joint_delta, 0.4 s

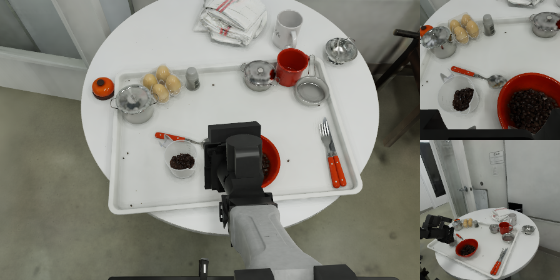R joints 2 104 45 17 -10 1, 411 46 143, 73 20 -65, 16 -98 -13, 44. Camera 154 71 803, 45 0 -89, -1 -100 0

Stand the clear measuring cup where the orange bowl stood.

R668559501640577426499
